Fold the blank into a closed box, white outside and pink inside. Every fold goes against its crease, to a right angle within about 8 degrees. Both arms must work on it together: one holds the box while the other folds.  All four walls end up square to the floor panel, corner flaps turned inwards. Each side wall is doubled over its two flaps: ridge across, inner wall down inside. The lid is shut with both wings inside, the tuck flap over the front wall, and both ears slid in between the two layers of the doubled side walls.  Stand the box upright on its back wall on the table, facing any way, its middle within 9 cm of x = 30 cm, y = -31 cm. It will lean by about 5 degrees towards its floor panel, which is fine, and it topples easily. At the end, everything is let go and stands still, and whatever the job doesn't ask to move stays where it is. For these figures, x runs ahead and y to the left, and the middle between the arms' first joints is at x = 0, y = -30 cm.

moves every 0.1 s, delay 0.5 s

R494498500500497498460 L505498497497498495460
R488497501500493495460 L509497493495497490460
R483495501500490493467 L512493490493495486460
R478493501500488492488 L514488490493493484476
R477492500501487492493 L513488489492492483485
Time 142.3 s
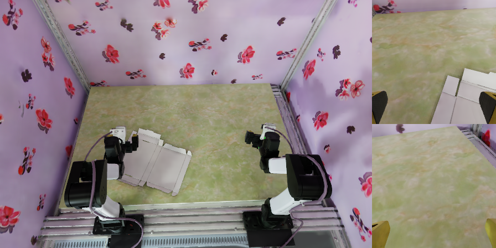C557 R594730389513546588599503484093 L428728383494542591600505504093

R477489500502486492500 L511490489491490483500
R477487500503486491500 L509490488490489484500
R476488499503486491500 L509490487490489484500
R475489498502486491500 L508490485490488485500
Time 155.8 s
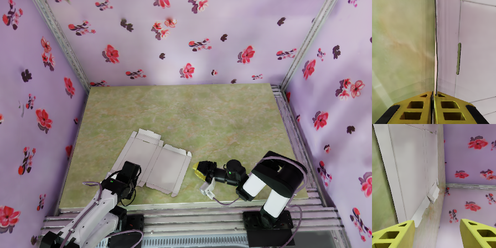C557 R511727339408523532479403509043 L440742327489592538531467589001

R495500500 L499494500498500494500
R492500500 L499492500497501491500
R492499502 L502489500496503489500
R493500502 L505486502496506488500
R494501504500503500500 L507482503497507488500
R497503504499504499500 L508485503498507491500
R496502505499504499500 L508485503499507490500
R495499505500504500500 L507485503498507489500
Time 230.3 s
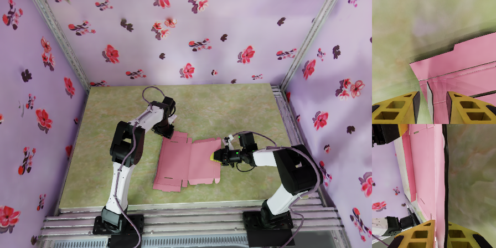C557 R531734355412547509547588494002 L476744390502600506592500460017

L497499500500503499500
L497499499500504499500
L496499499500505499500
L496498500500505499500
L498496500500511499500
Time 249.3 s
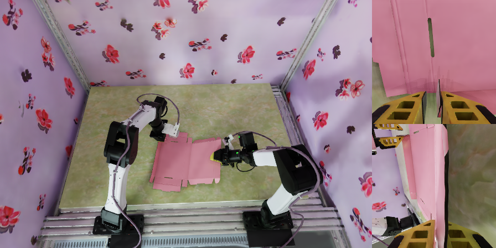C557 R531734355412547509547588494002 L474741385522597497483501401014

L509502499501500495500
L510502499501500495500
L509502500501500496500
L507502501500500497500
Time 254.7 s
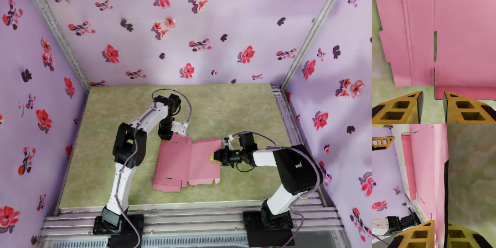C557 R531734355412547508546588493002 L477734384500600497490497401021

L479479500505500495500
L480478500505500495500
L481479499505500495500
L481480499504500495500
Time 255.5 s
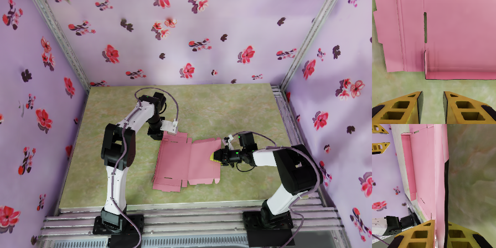C557 R531734355412547508546588494002 L471732382513599496489497401021

L488484500504500500500
L487484500505500500500
L489485500504499500500
L492489500503499501500
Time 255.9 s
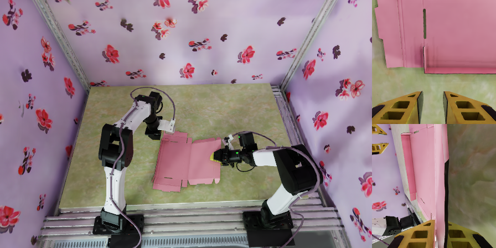C557 R531734355412547509547588494002 L470731382516599495489497401021

L496496500
L498501499
L498503499
L498503499
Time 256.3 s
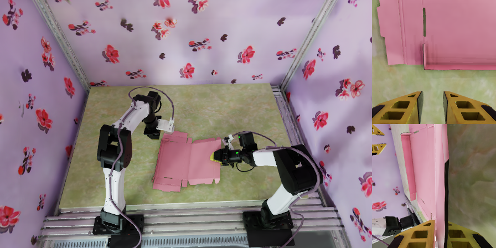C557 R531734355412547509547588494002 L468728382517599498489500401021

L498502499
L499502500
hold
hold
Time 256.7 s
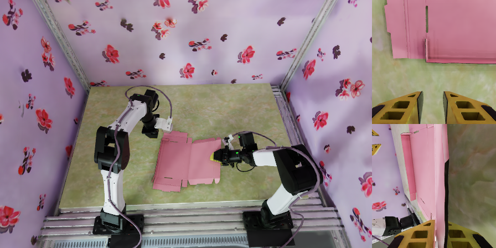C557 R531734355412547509547588494002 L467727382517598500489501401021

hold
hold
hold
L487496496499500497500
L474491491499500494500
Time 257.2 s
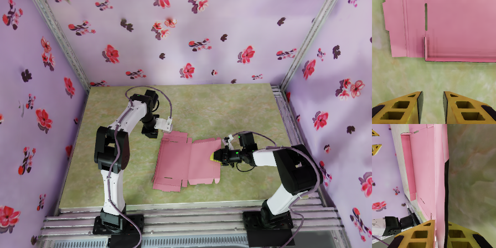C557 R531734355412547509547588494002 L467727382516599500489501401021

L474490490499500493500
R500492503493500500499 L470483488499501490500
R500485506486500500499 L473479486500503488500
R500485505485500500499 L481483483498503489500
R501486499479500501499 L478484481497503489500
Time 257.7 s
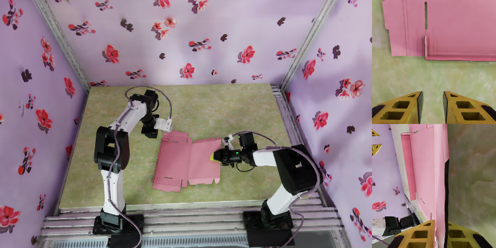C557 R531734355412547509547588494002 L464727382516599499490500401021

R501489490473499501499 L478483480497504488500
R500491488474499502499 L482486481497503488500
R499490489471499503499 L490489484497503491500
R499491488467499503499 L503492487498503493500
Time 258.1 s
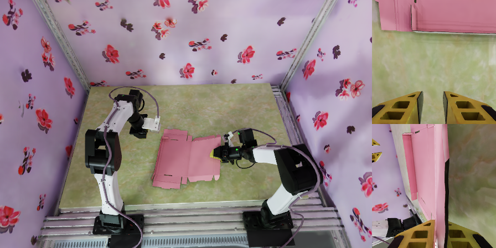C557 R530729360413548509547588491002 L452723380522598501492502400021

R499490490463499504499 L508494489498503494500
R499489490462500505499 L509494490498502494500
R499491487461500506499 L509494491498502495500
R500492485460500506499 L508494491498501495500
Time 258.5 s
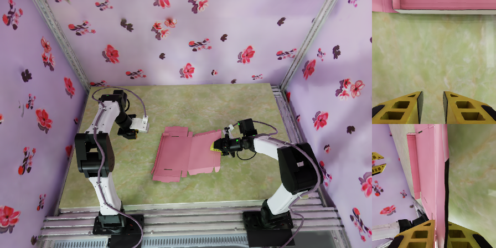C557 R531724363413550503548585480002 L443720377527596500493502400021

R499492485459501507499 L507495493499501496500
R499492485460501507499 L505497495499501497500
R499494483467501506499 L503499497
R499494484468501507499
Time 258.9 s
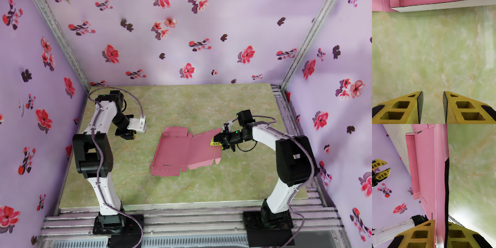C557 R530719367413549492548579461002 L443720376529596499491502400021

R499493486467501507499
R499493490464501508499
R499493491462502508499
R499493488461502508499
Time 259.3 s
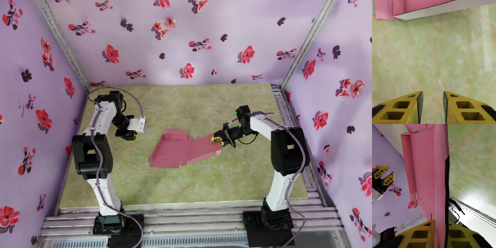C557 R531718368412544481546567441002 L445718375533595498490501401021

R499493487460503507499
R499492487467503506499
R499492487474503504499
R499492488480503503499
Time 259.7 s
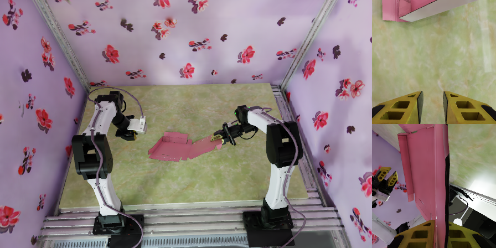C557 R531718370411536473544555429002 L445719374533594498490501401021

R499493491483503502499
R498494493485503503499
R498495493485503503499
R499496494487503502499
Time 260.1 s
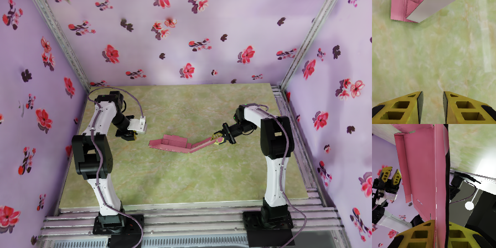C557 R531718369410527466542541419002 L445719374533594498490501401021

R499496495489502501499
R500496496492501500499
R500497496494500500499
R500499497496500500499
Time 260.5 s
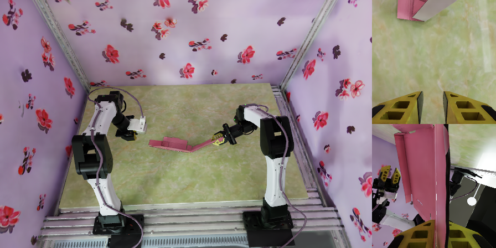C557 R531717368409524466541537417002 L445719374533594498490501401021

R501499498
R501498498
R501498498
R501499498
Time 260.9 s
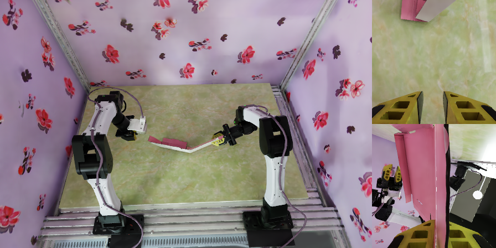C557 R530716367408521466539531413002 L445719374533594498490501401021

R501499498
R501498498
R500498498
R501499498
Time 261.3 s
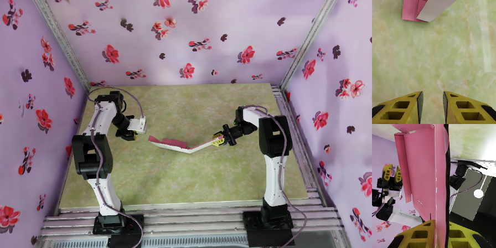C557 R530716367408520466539531413002 L445719374533594498490501401021

R501499498
R501499497
R500499497
R500499497
R500499497
R500499497
R500498496505499498499
R500498495513499497499
R500500493522499496499
R499500496532498495499
R497502503541497496499
R496507509544497496499
R495513510543498496499 L507503488500495502505
R494514511541498496499 L514505475500490504505
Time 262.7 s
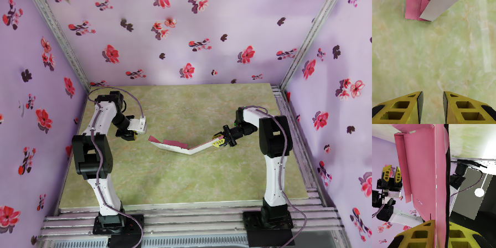C557 R531716364409521465539528412002 L445719374533594498490501401021

R493510515539498497499 L518504470500487504500
R493508521539496499499 L519497474504484505500
R493508524539494499499 L518496479506481505500
R493509524537494499499 L516500480505481505500
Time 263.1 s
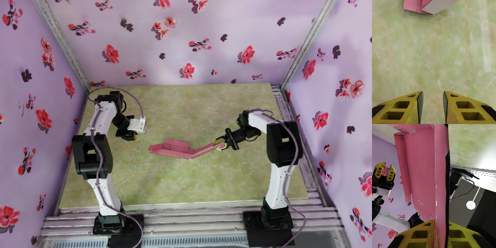C557 R533716360410532470542545421002 L445720374533594497490500400023

R494510523538491500499 L517501479504480505500
R494511524540490500499 L517502479504479506500
R495512525539489500499 L516501480504480505500
R494513529538488502499 L517501479504479505500
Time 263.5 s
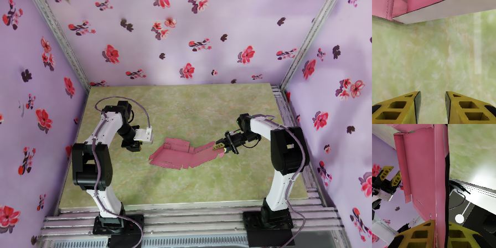C557 R532718359411538474544557431002 L453722360528596496499497400026

R493515533538486504499 L517501479504478505500
R492515534536486504499 L517502480504478505500
R492517534536484505499 L510499491504482503500
R493518532535483506499 L503497503505486501500
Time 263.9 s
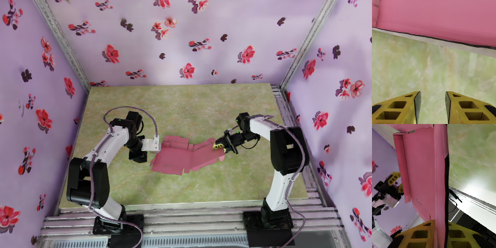C557 R532721360413542475549567444002 L460724348522598499513496401026

R493516528531485505499 L499496510505490499500
R494516524529486506499 L499496511505493499500
R494515522528487505499 L500496509505495499500
R494516523528488506499 L500495510505496499500
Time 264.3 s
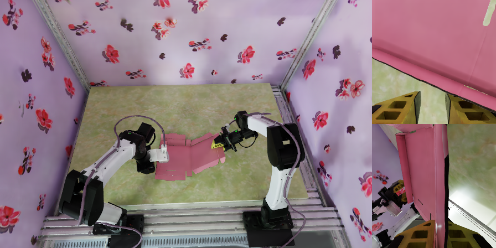C557 R532724365414544474551578463002 L466726338516599501526497403026

R494514521525490505499 L500496508504497499500
R494513520524491504499 L500497506502498499500
R494512520523492504499 L500498504
R494513520522492505499 L500499502
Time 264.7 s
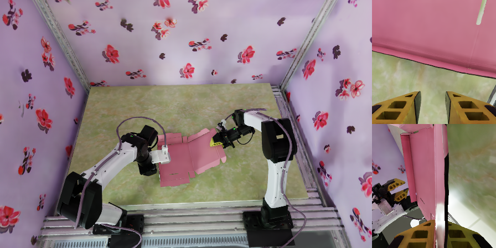C557 R531728369415543470549585481002 L466726339515599503531498405026

R494514520522492505499 L500499502
R494514519522493505499
R494511517520494504499
R494509516517496503499
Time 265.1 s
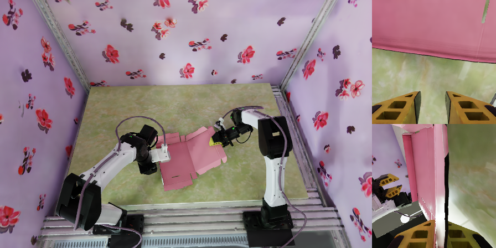C557 R531730371415542468547588493002 L466725340515599506534500406026

R494507516516497502499
R494507515515498502499
R494507515515498502499
R495507515515498502499
